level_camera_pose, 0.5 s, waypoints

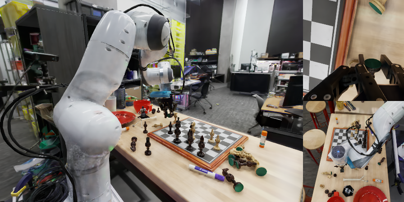R 113 347 928, 11 99 -8, -77 14 62, 27. Camera 399, 0 26 97, 100 0 0
R528587482511599492423514562027

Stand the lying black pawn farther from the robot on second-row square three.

R543568470502600491482510598000
